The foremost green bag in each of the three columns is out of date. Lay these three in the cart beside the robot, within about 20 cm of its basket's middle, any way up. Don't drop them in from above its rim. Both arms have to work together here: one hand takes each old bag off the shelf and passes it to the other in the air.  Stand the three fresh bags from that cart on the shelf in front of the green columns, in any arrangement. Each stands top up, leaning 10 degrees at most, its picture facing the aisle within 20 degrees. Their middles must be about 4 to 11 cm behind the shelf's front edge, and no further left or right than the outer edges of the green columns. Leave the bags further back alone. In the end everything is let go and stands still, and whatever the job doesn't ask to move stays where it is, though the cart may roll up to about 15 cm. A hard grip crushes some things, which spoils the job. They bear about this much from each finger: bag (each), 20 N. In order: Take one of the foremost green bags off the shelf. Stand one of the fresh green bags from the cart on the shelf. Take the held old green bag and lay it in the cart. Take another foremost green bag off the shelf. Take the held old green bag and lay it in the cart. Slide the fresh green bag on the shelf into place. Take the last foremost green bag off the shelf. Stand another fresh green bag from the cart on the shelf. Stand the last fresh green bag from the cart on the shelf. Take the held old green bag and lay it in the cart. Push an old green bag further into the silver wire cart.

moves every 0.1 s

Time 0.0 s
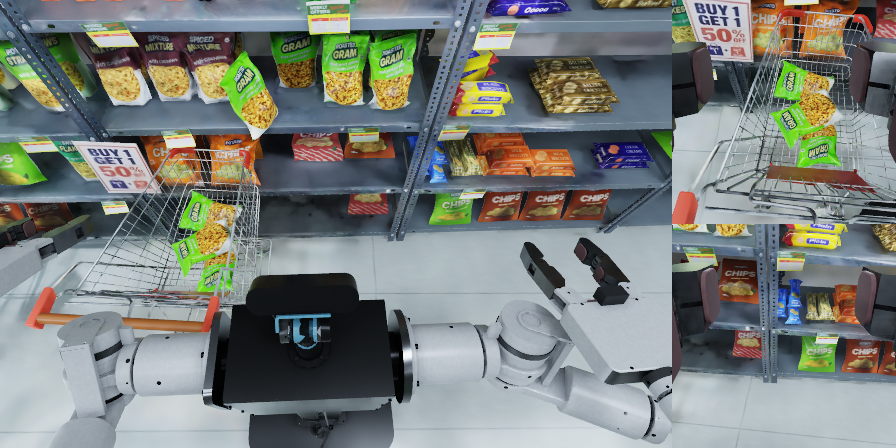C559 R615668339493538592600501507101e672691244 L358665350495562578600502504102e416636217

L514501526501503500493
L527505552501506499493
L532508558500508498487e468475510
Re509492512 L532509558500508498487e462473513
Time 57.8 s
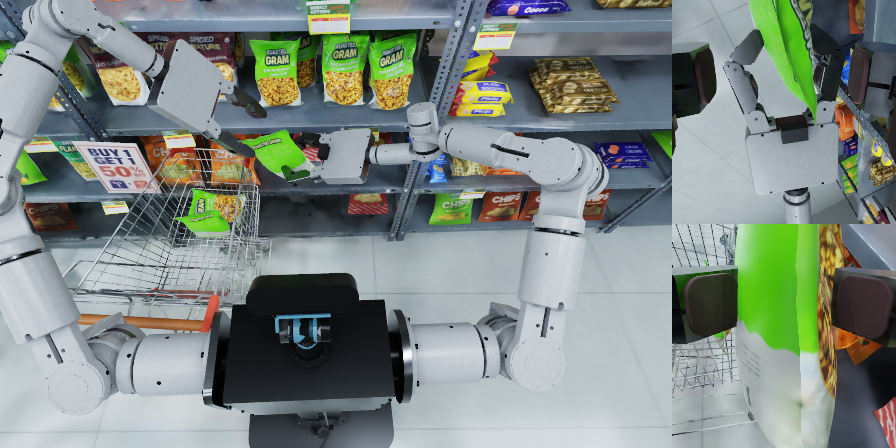C559 R464721442414542529524483595024e600625360 L447681431549585521526463589101e362618338

Le504497498
hold
hold
hold
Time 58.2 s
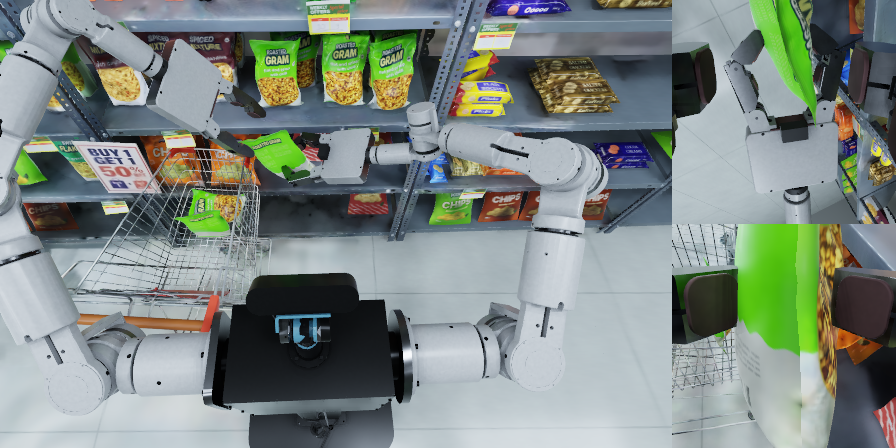C559 R464721442414543529524482596024e600625360 L447681431549585521525463589101e362617337

hold
hold
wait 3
L503512506493494498500
L507523512487488496500
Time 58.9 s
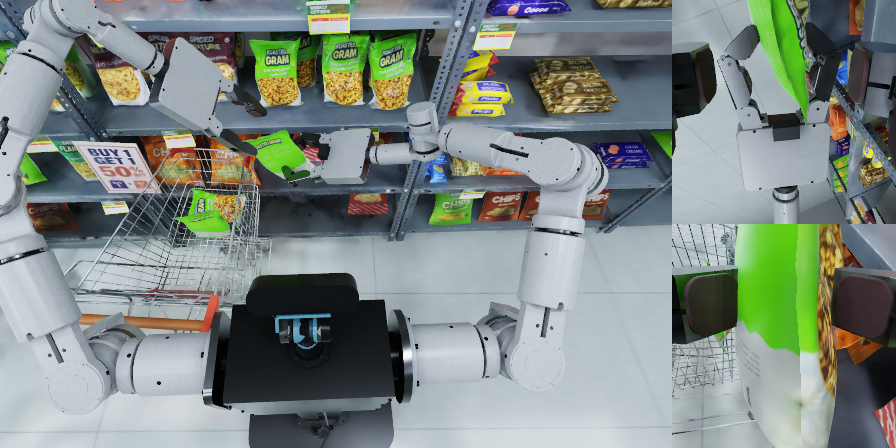C559 R464721442414543529524482596024e600625360 L448683433550585519518468593101e364619340

L509529514487488497500
L511530513488489497500
L515532509493494498500
L517532505
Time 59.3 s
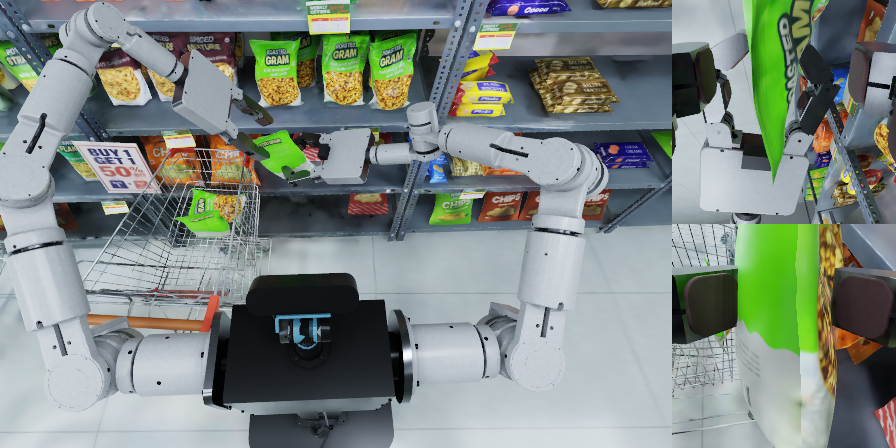C559 R464721442414543529524483596024e600625360 L453696439551585515505480598101e368625348

L518531503e506502503
L517531503e508501503
L515532503
L517531502
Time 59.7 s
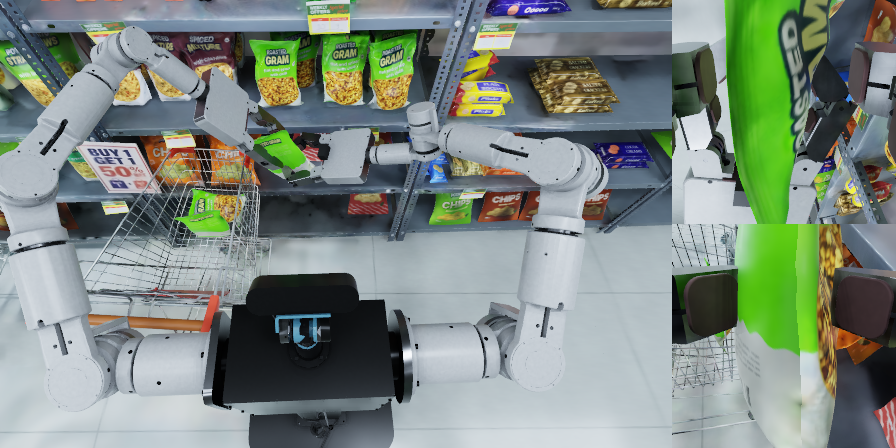C559 R464721442414543529524483596024e600625360 L461708441551585515505480598101e370626350

L510519501499500500493
L503506500499499500493
L501502500500500500487
L501501500500500500493
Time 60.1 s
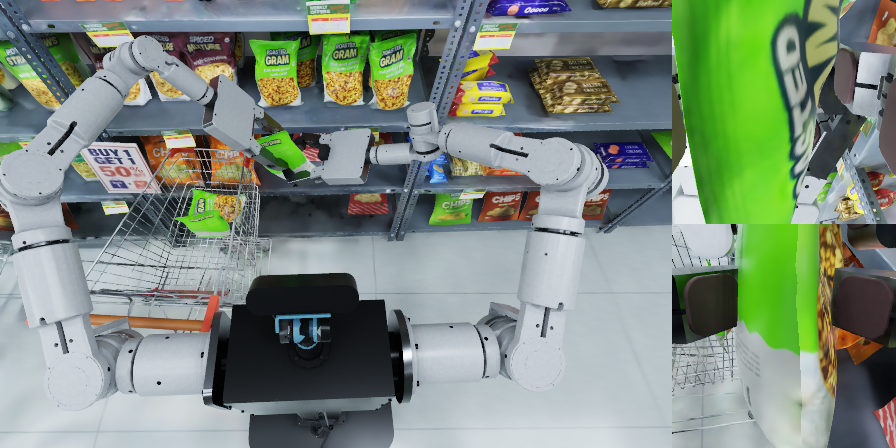C559 R464722442414543529523482596024e600625360 L463712441551585514504481598082e371627351

L501501500500500500487e506496497
L501502500500500500487e506496497
L500502500500500501487
L500501500500500500487
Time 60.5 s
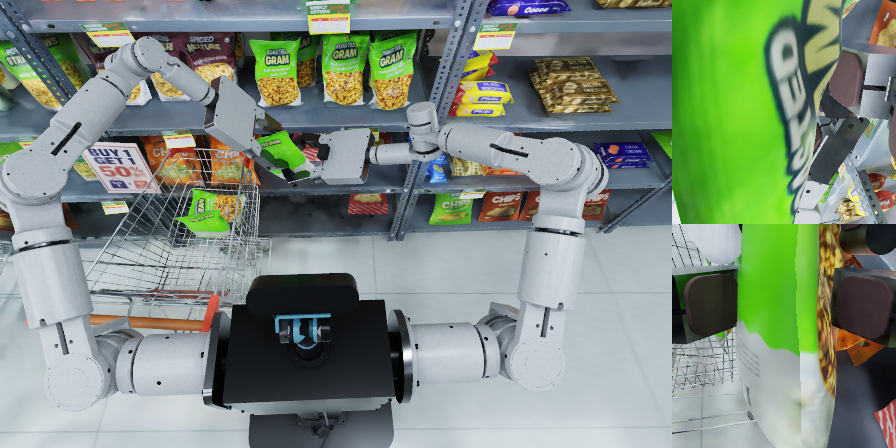C559 R464721441414542529523482596023e600625360 L463713441551585514505481598054e372626351

L501501500500500500487
L501502500500500500493
L501502500500500500487
L501501500500500500487
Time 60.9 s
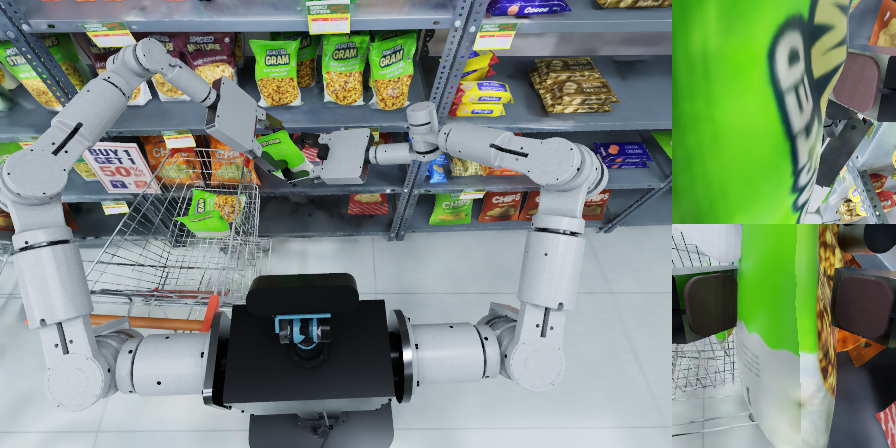C559 R464720441414542529523483596023e600625360 L464714441551585514505481598035e373626351

L501501500500500500487
L500502500500499500487e506497498
L500501500500499500487e506497497
L499500500499500500493
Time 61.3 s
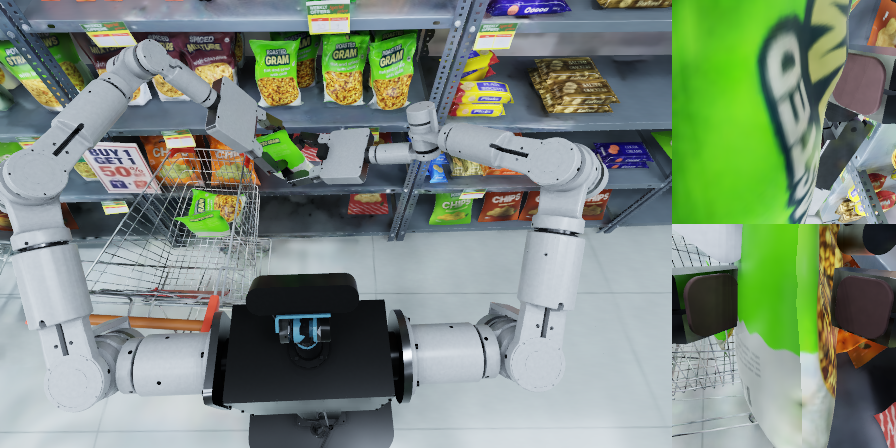C559 R463720441414542529523482596023e600625359 L464714441551585514505481598030e373625350

L500500500499500500493
L500500500500500500493
hold
hold
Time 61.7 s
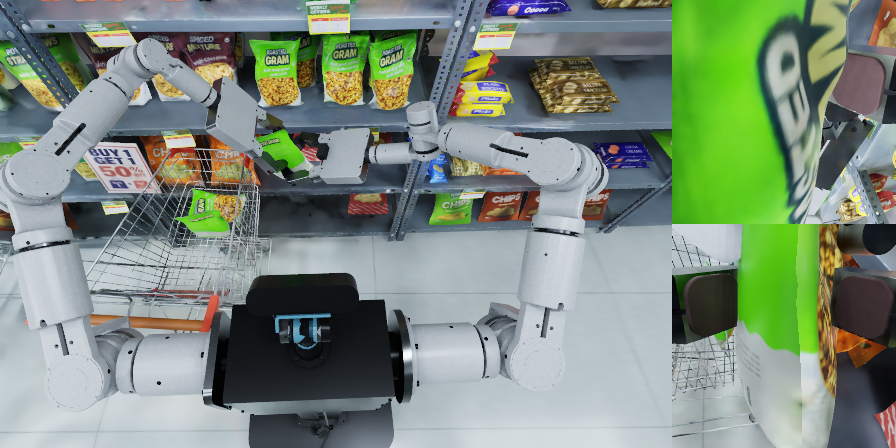C559 R463720441414542529523483596023e600625359 L464714442551585514505481598030e374626350

hold
R504498498500500500540
R508496496500500501540
R510496497500500500540
R509495497500500500539
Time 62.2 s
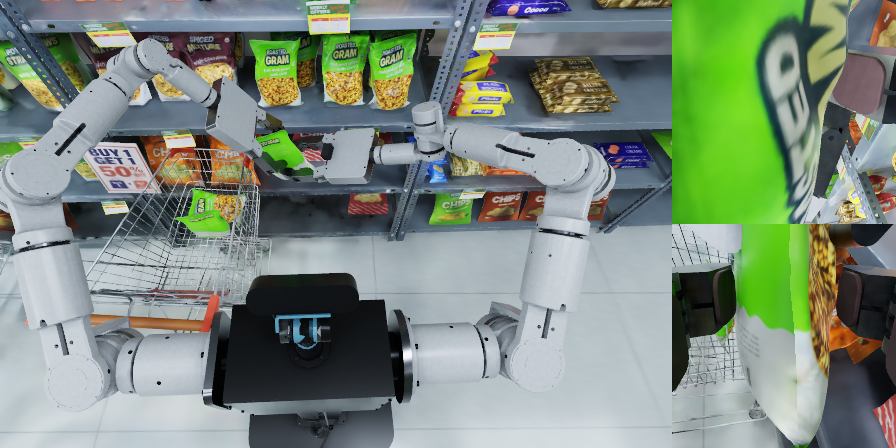C559 R467719441414542529524483595086e603624358 L464715442551585514505481598030e374626350

R508495496500500500526
R508495495500500500506
R522488491
R536481486 Le506496497
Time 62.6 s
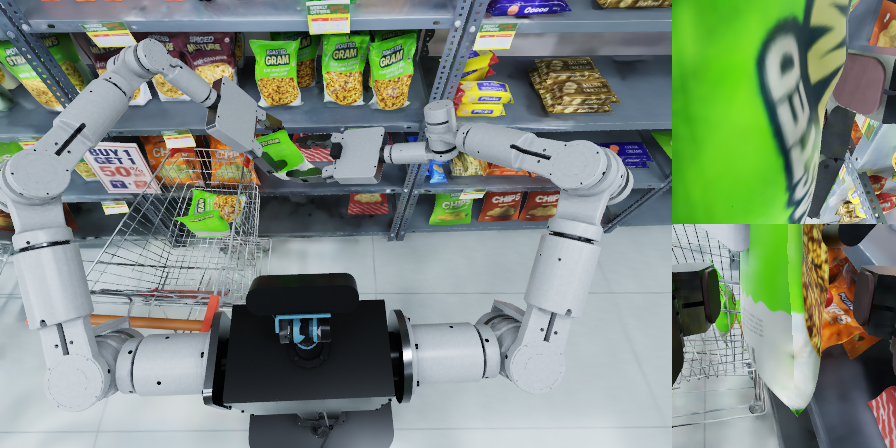C559 R475715438414542529524482595101e608620353 L464714441551585514505481598029e374625350

R541478485 Le506496497
R541478485
R541475494500503502493 L480492485501496507490
R542474501500506503493 L458485470502491514490
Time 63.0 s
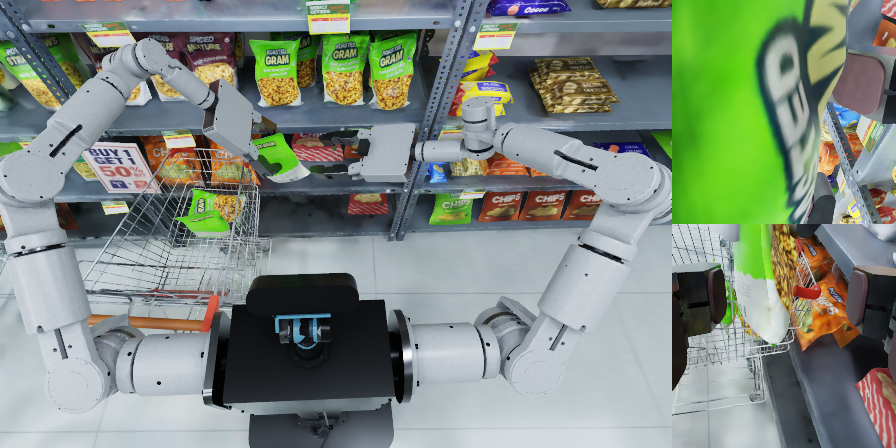C559 R493706435414541532527483595094e620615342 L457713436543589516502482598029e376620343

R537471520501512506487 L452479467504491516490
R532469537501517508487 L451479467504491516490
R528470542501518509487 L451481467503491515490
R526471543501518509487 L451483468502493514490
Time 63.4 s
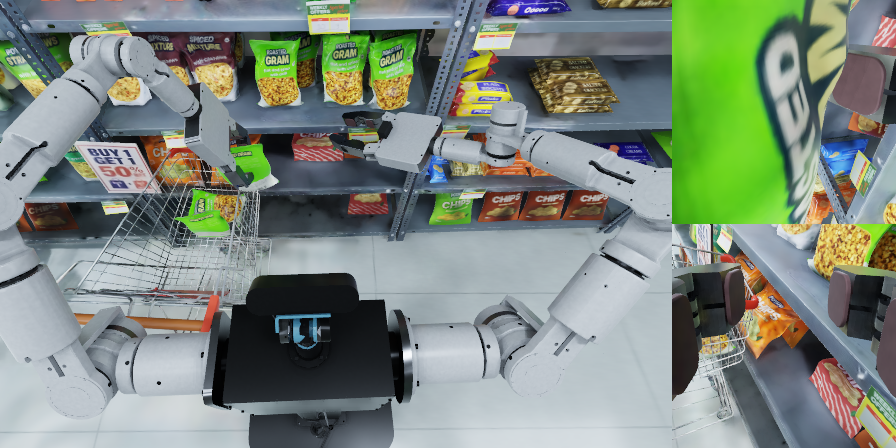C559 R507693451421531553552486584067e632616335 L438705421519595524493477597029e378606322

R525471543500518510487 L449488468501495511490
R525472544501518510487 L448493468501497509490
R526473544501518510487 L446498469499500506490
R526473544500518511487e494500506 L446502471498502503490
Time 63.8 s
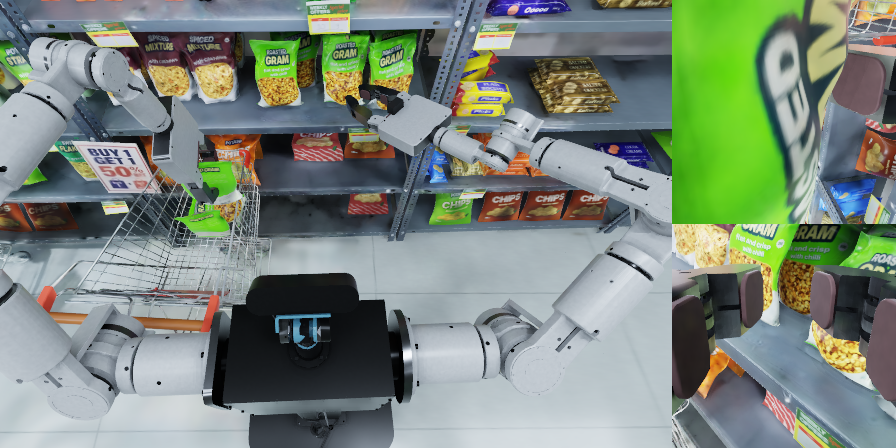C559 R517681471435519573574494567041e640623338 L416703406506597523495477597029e372601306

R525475548499518511487 L446508472497504500490
R524474553500518509487 L447511471496506498490
R511480552500513506487 L452521473496506497490
R500486552499509504491 L456530474496506497490
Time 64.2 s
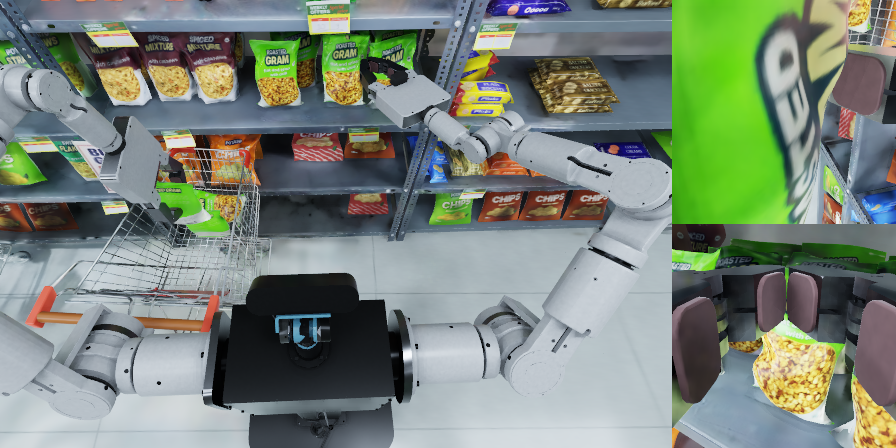C559 R524670494451513586587506549016e623617342 L393711394508598518505482598029e355604298

R491491551498505504500 L475543480496503498490e474510490
R483496548498502503500 L493553486498501498490e486507498
R478500547498499502500 L502557489
R473502545498496501500 L508557491
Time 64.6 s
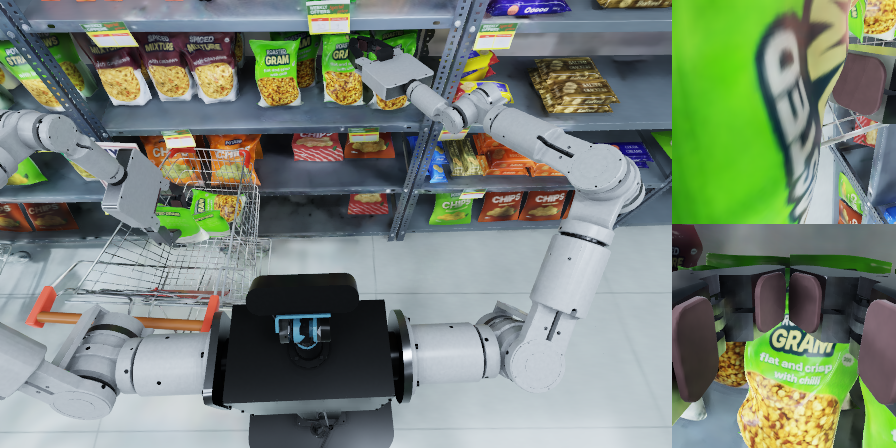C559 R515668514452514586588510547015e617628358 L390733390510598517508482598028e347608297

R475504546497496502500 L508558491
R476504546497497503500 L508558491
R477505543497498503500 L508559491
R475506539497497503500 L507559491497498499490
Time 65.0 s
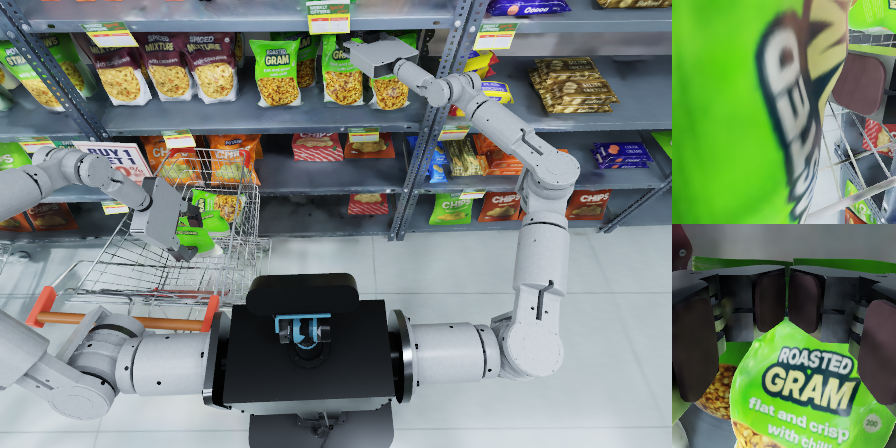C559 R505670532448517584586512550015e616653376 L395757390511598517508482598028e347611307

R477505536498498502500e458524521 L506559491497498499490
R479505538e450520519 L505560491
R485504523e465511511 L505560490
R493502505 L504560490
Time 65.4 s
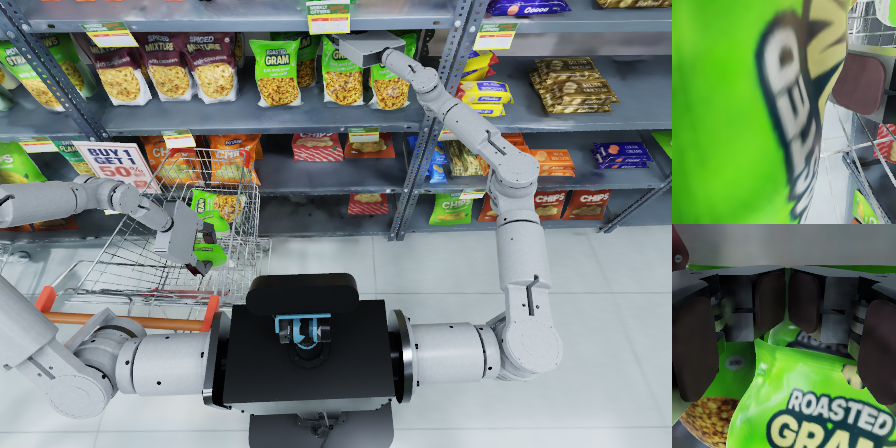C559 R498671542447517583585514552015e602660381 L399782389512598517508482598028e350616323

R498501500 L501554491
L499550491
L496540494
L492530494
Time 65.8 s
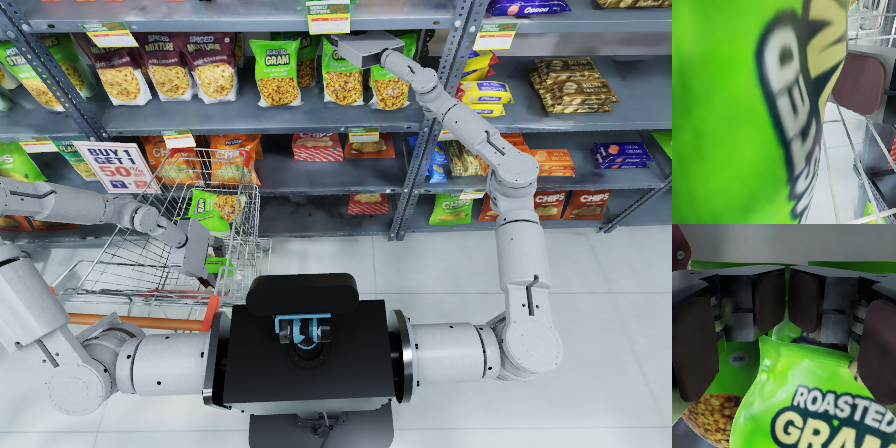C559 R497672542446517583584514552015e602660381 L402800386512598515508484598027e355623338

L492527496
L492527496
L490514496499499502540
Re498494498 L490502497499498502540
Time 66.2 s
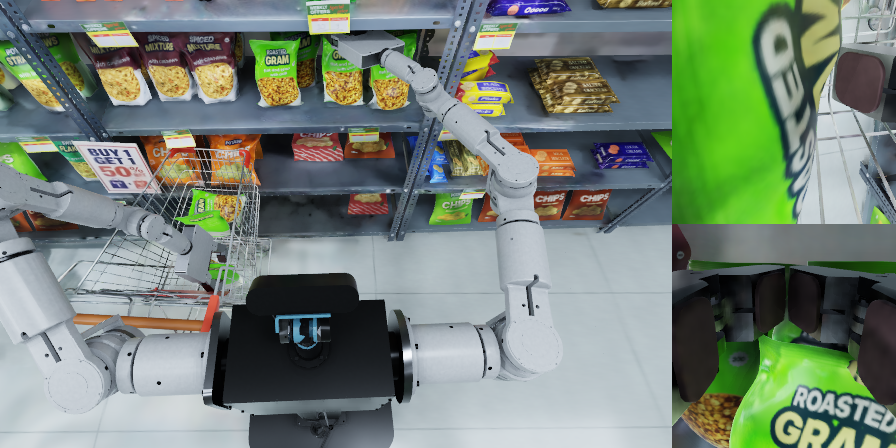C559 R498671542447517583585514552015e602659381 L402808385512598514508485598052e357627344

Re498494498 L491497499500498501540e492500496
L491497498500498501527e490500495
R500502499 L492497499499499501513
R500503500 L491497498
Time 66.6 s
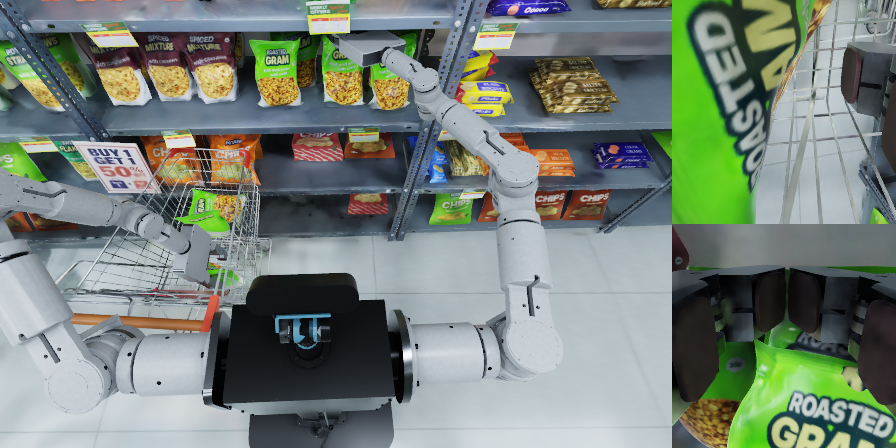C559 R498670542447517583585515551015e602658381 L401806385511598515508484598092e354627343

R500502500 L492497498
L492497498
L492499498
L492501498
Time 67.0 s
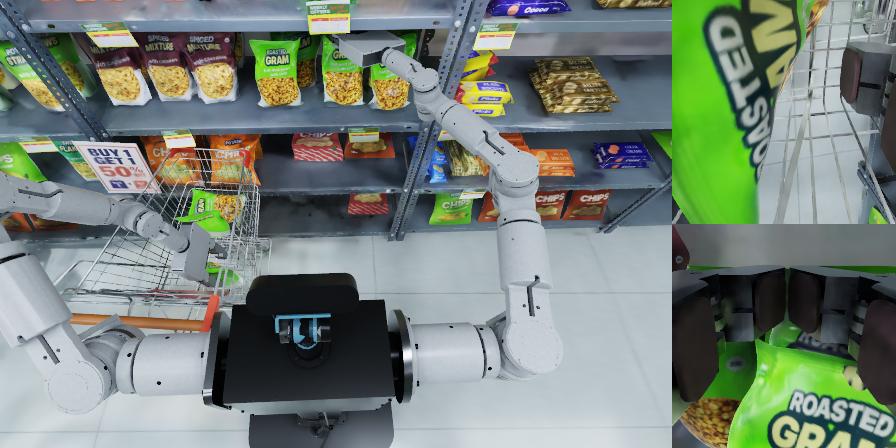C559 R498671542447517583585514551015e601658381 L401804385511598515508484598091e353626341

L492502498
L492502498
L492502498
L492502498
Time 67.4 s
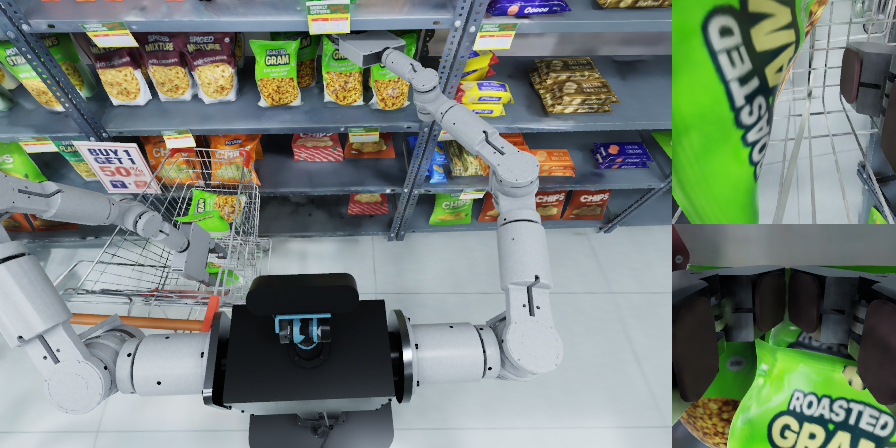C559 R498671542447517583585514551015e601658381 L401804386511598515508484598091e353626341

L495501499
L497501499
L498501499
hold
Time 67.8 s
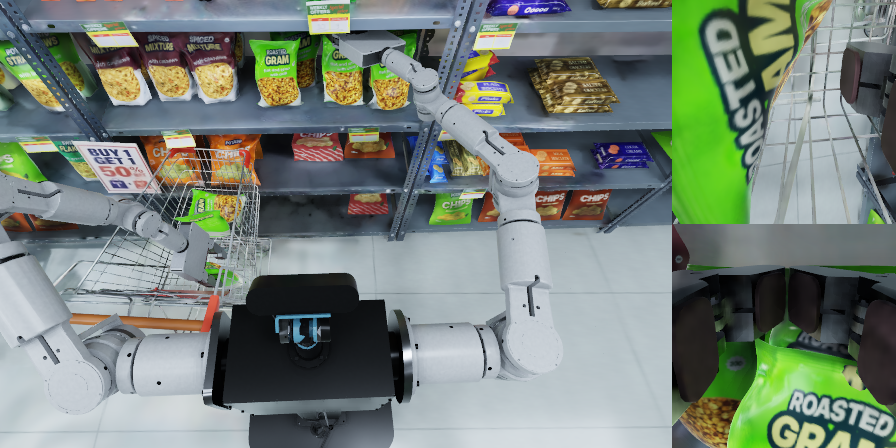C559 R498671542447517583585514551015e601658381 L400805385511598515507484599091e353626341

hold
hold
hold
R501506501498503498500 L497478497
R502511503496506497500 L495456494
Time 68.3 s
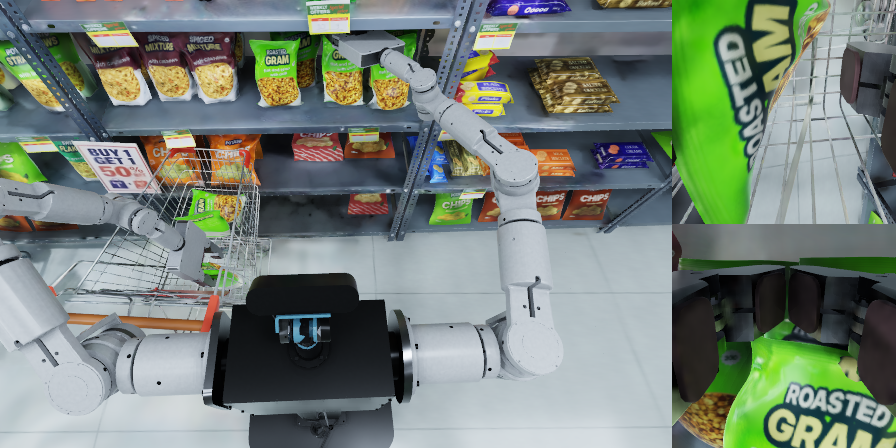C559 R499673543450520584586514548015e599655380 L397799384509599514507485599091e351623336

R500508501497503497500 L496447496
R500507500497500497500 L496447497
R504504491498506499500 L496447498
R506500481500512499500 L497446498e479491456
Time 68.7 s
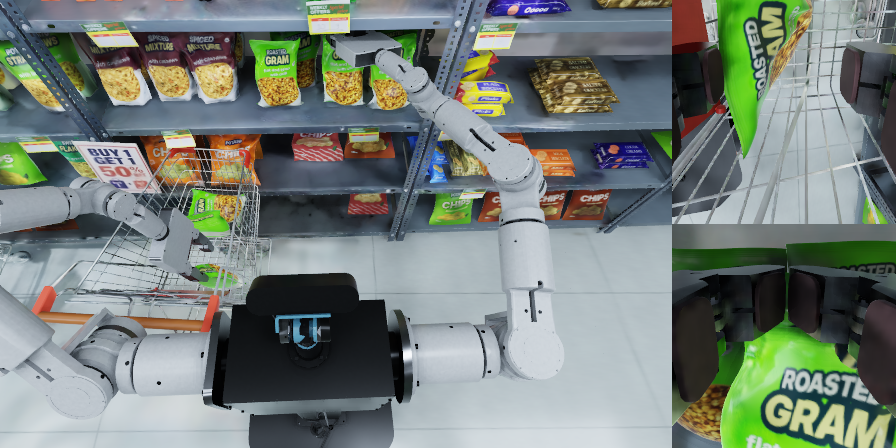C559 R500675541458523588591514540015e592645375 L396776380510599513507486599091e345615316

R504500475500511499500 L499442500e482494459
R505498476501511498500 L501440502
R505500477500511498500 L503439506
R504499477500511499500 L504439508502500499500
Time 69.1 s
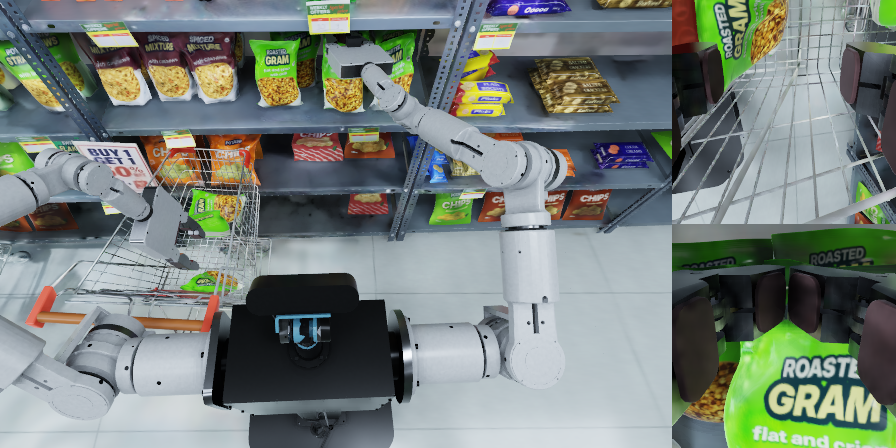C559 R503675531474524593596514524015e579630362 L396751380510599514507486599091e341612302

R503497476501511500500 L508444511502501497511
R503499476501511499500 L512449514502502497511
R500493487503506499500 L514455517502503497500
R497485498506500500500 L516459519502503496500
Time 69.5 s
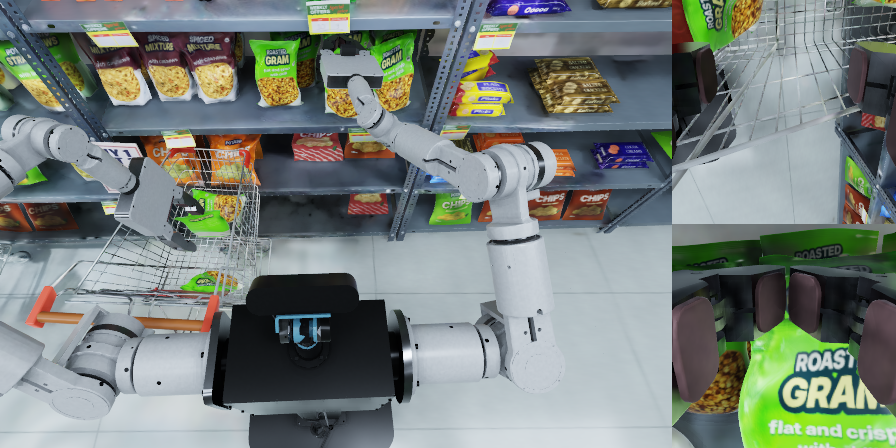C559 R504673523485520597598513513015e566624353 L401729386516597516510482598101e342611298

R500484502507500501500 L518461521502503495500
R501485502507500501500 L519463522502504495500
R499492500503500500500 L520464522502504495500
L520463522503503495500
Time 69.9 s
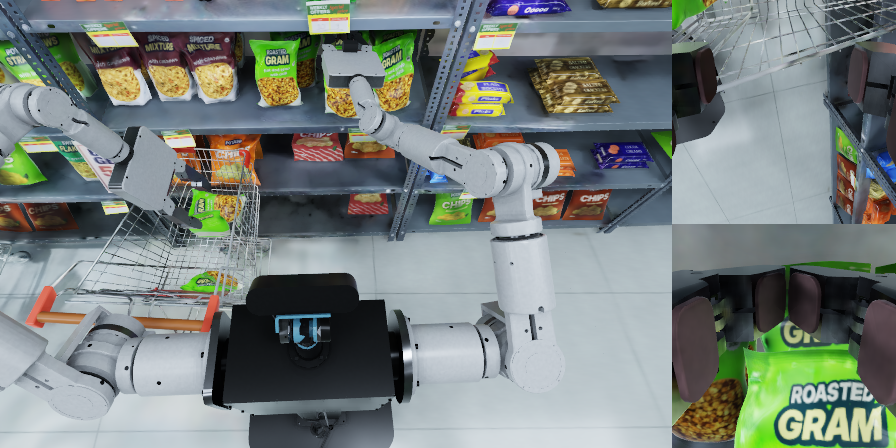C559 R505668524485514598598514513015e569625355 L409712396524595519514478596101e344610303

Re505501503 L520463521502503496500
Re507502505 L519464521502504496500
L519464522502504495500
L519464522502503495500
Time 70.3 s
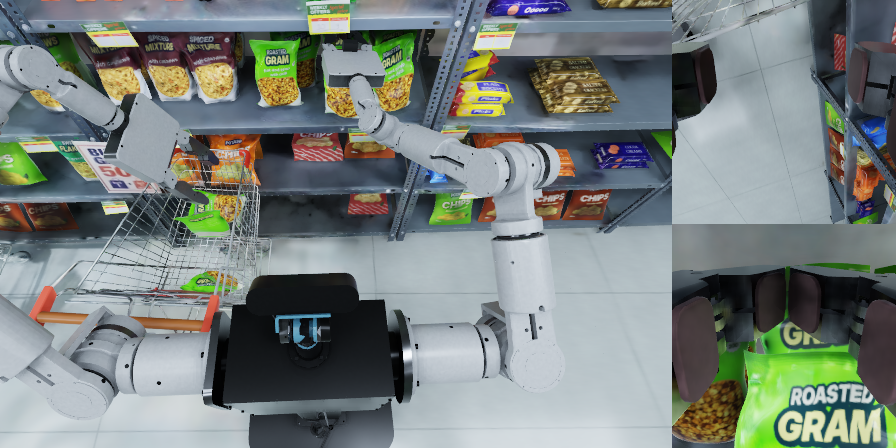C559 R505667524485513598598514513015e570625355 L417696405531593520518473595101e348610309

L520464523502503495500
L520463522502504495500
L520464522502504495500
L520464522502504495500
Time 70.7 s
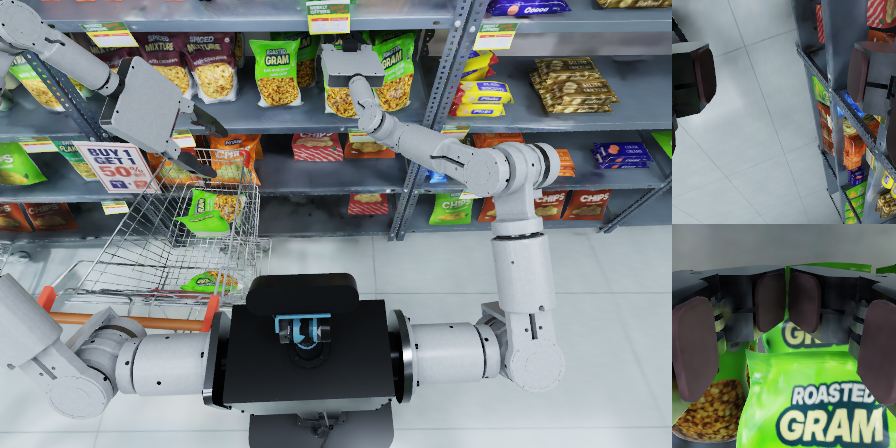C559 R504667524485513598598514513015e570625356 L425680415540589521522468592101e355610319

L520464522502504496500
Re506502504 L520464522502503496500
Re507502504 L521464522502503495500
L521465522502504495500
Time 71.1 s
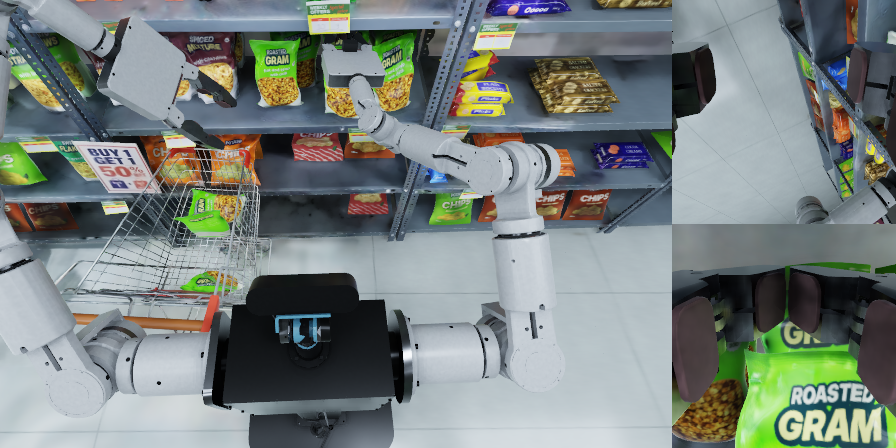C559 R505667524485513598598514513015e572625356 L433663424547586522525464590101e365612330

L512481514501502497500
L504497504
hold
hold
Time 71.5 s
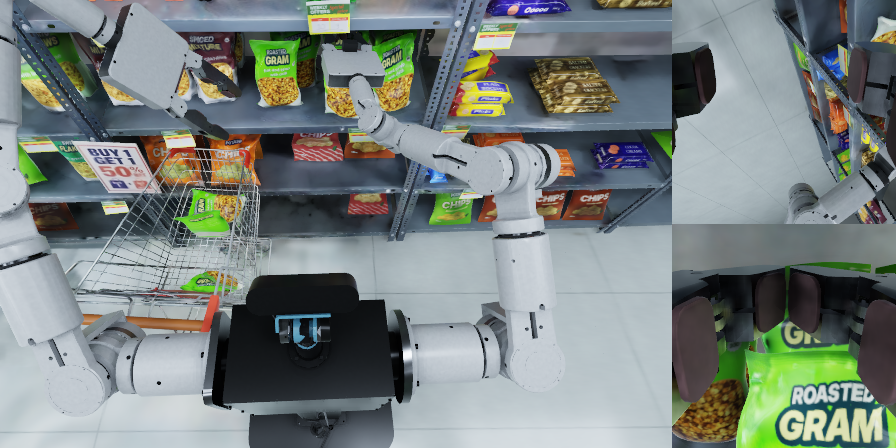C559 R505667524485513598598514513015e572625356 L435660427549585522525463589101e371614336

hold
hold
R508503474497498507500
R515506448494496514500
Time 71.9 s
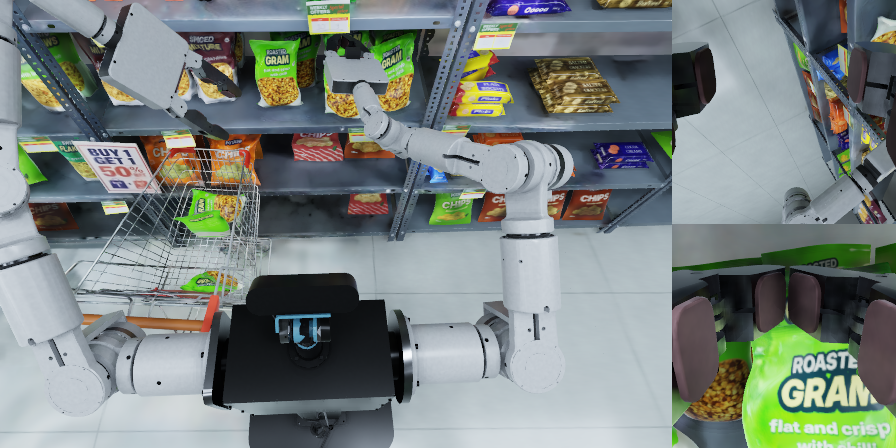C559 R507671516482517597597521515015e580622354 L435660427549585522525463589101e371614336

R520503442493497515500
R520502441493497515500e555475468
R521506442492497517500
R523509444492498519500
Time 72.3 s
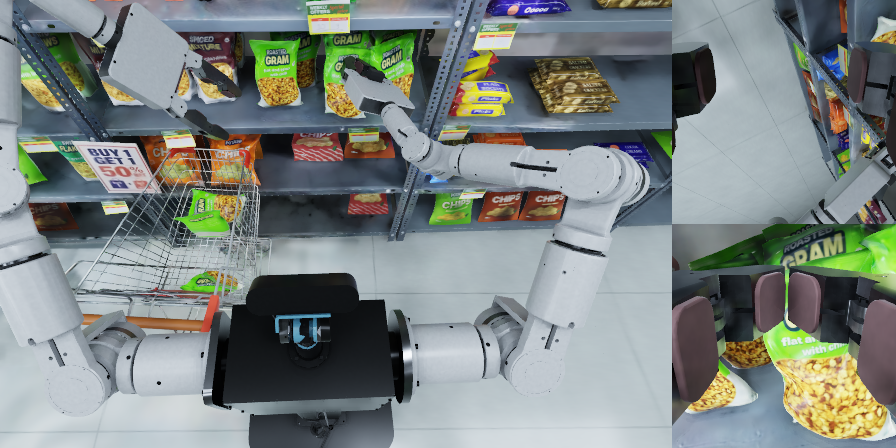C559 R516673491472523593588545515015e605613344 L435660427549585522525463589101e371614336

R526521465490503524500
R530532485488507528500e543516503
R530539498487509529500e534521511
R529541505487510528500
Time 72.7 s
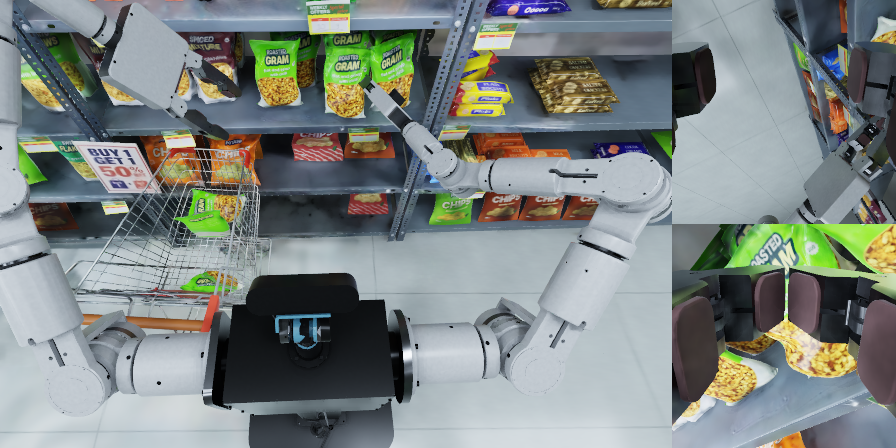C559 R528686486471529591562578495015e624620346 L435660427549585522525463589101e371614336

R528542508488510528500
R528543508488510528500
R528544510487510528500e528530511
R526543513488509527500e524529510
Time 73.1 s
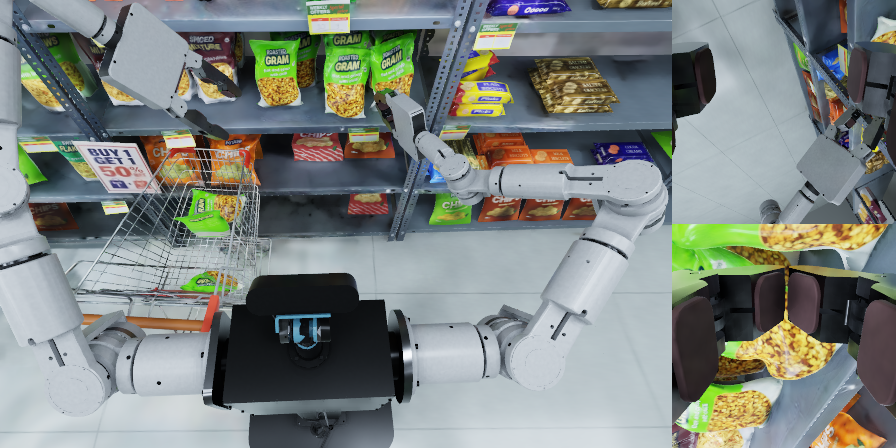C559 R539705490470536589521593470015e636633354 L435660427549585522525463589101e371614336

R512530522494505515500
R500520528498502504500
R492514529
R491512530
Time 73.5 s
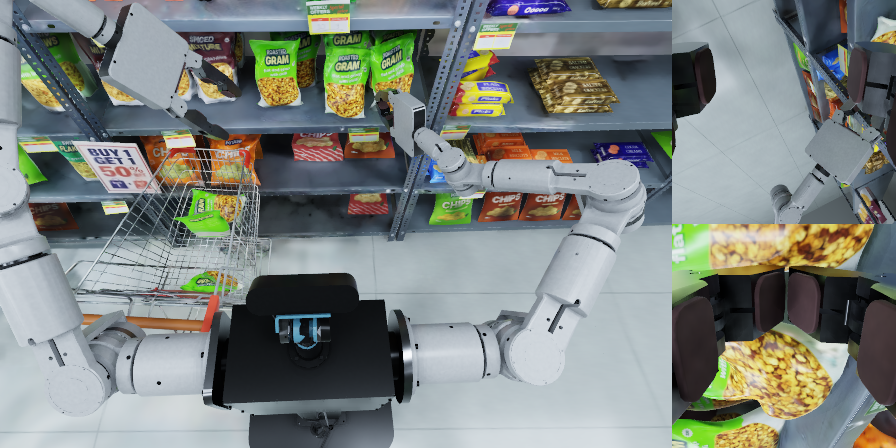C559 R539713502470537588512593466015e635641361 L435660427549585522525463589101e371614336

R488507517
R484502504
R482501498e483492504
R483500496e484491503
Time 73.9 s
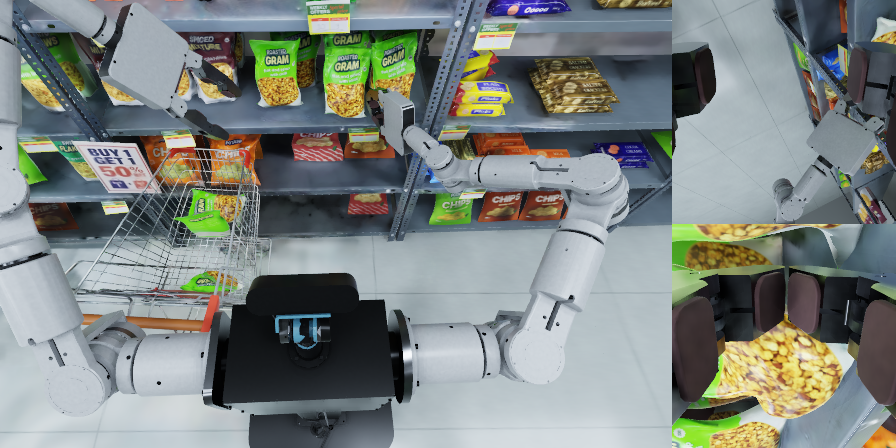C559 R531714504470537588512593465015e628641365 L435660427549585522525463589101e371614336

R484499495
R484499493
R484500492
R484500493
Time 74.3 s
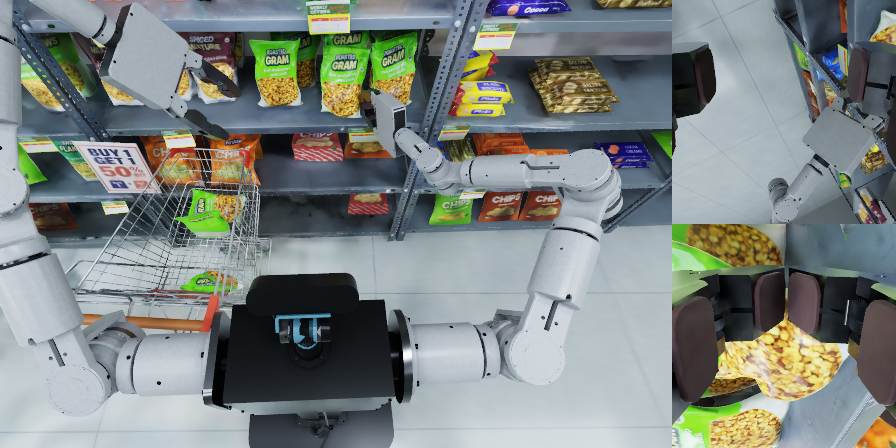C559 R525714501470536588512593466015e625639364 L435660427549585522525463589101e371614336

R502491475
R520483457
R521485465506494493540
R515489477513487487540e536505479
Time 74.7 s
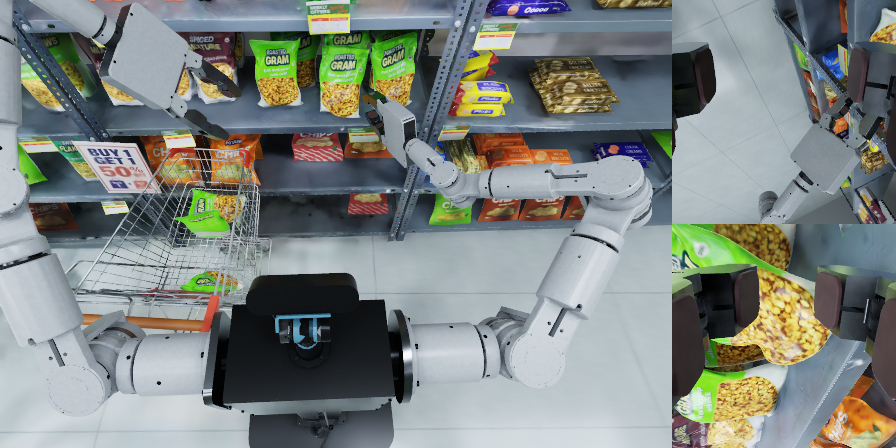C559 R530708487466532588521594474051e634636357 L435660427549585522525463589101e371614336

R511499487516484484540e536518487
R508505496517483481540
R506505498518483481525
R507505499518483481508
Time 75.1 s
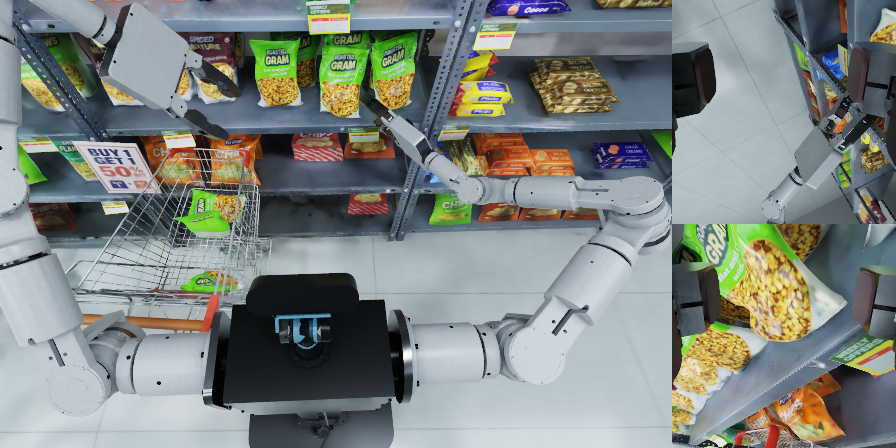C559 R532708483449519584549586511101e649647354 L435660427549585522525463589101e371614336

R507505500518483481500
R507503501518483482500
R507502501516485483500
R507501502511490488500
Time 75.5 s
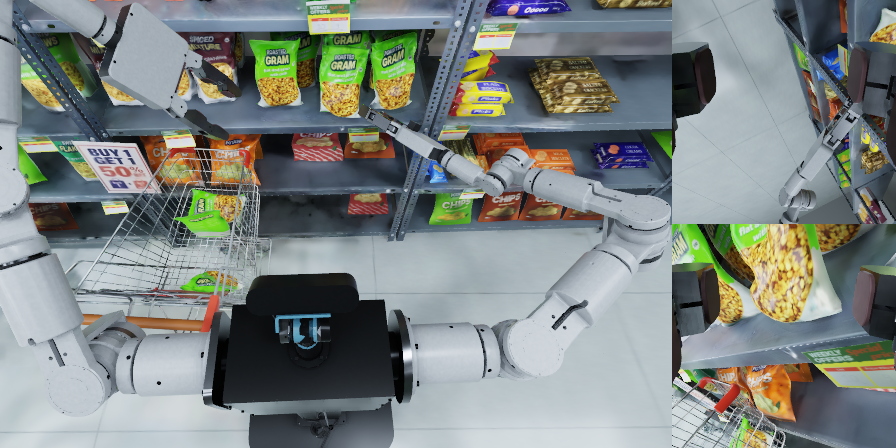C559 R533711482433514573561566543101e658656352 L435660427549585522525463589101e371614336

R506501502513489487500e491488504
R502502498518483482500e482483509
R502502499519482480500
R501501501510490488500
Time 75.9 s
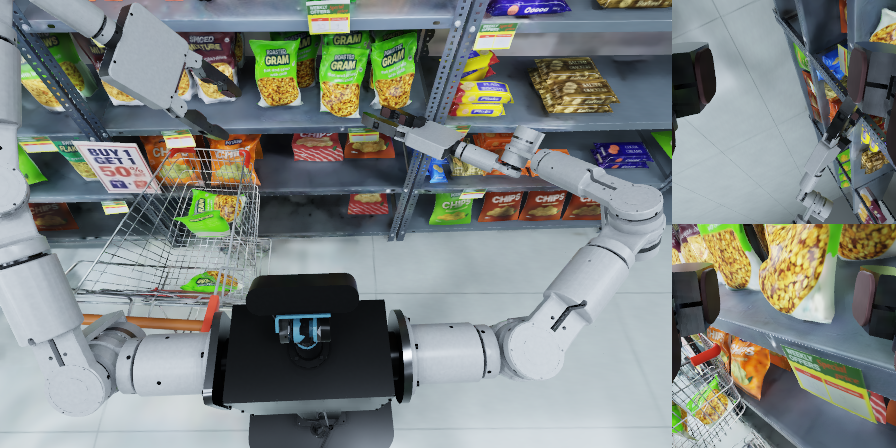C559 R535711483422513561561538570101e652652355 L435660427549585522525463589101e371614336

R501500501502498497500
hold
hold
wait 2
R489502514
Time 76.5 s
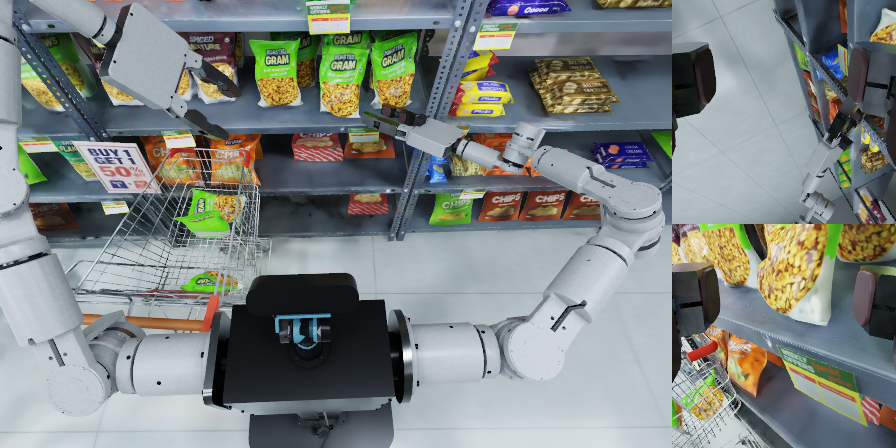C559 R534711484421514560561536571101e650651356 L435660427549585522525463589101e371614336

R478505529
R475507528
R476506524
R477505521
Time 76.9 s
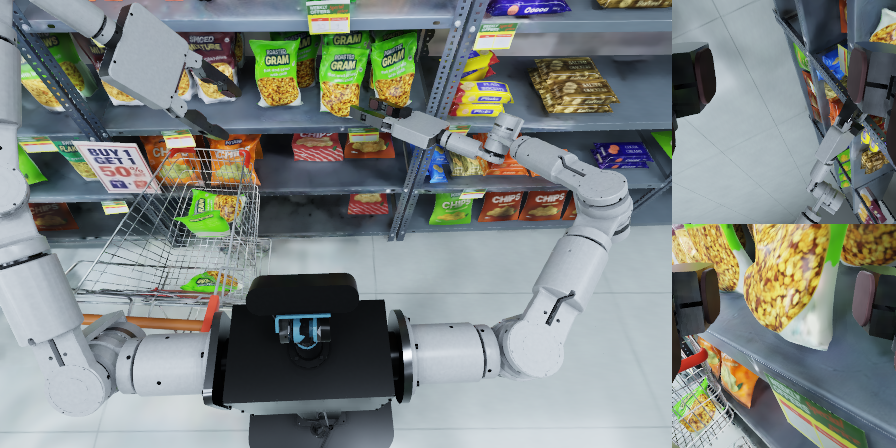C559 R524713494421514560560536571101e640655366 L435660427549585522525463589101e371614336

R478505517
R479505516
R479504517
R478504516
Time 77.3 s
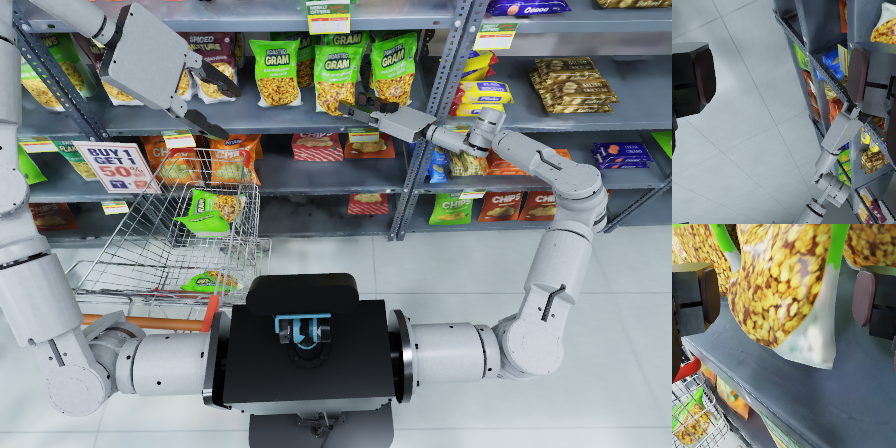C559 R515715501421514560560536571101e631658372 L435660427549585522525463589101e371614336

R478504516
R478504517
R479504516
R487502508500500500493
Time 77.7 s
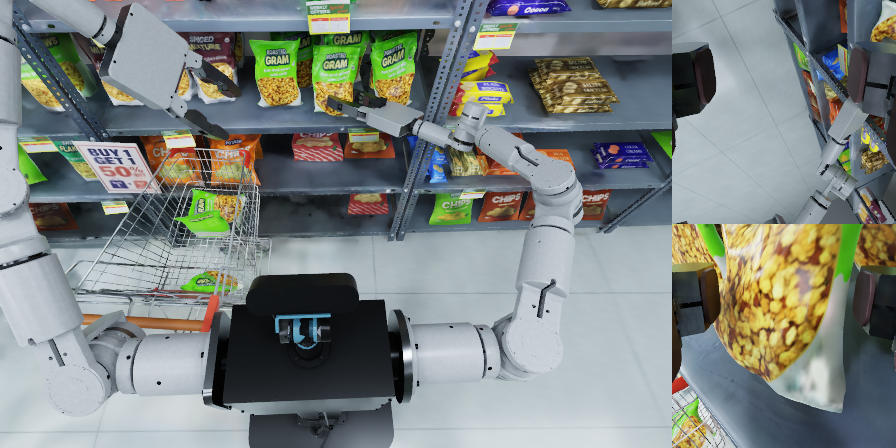C559 R506716508421514560560537571097e622661377 L435660427549585522525463589101e371614336

R496500502500500500493
R500499501500500500487
R500500500500500500487
R500499500500500500487
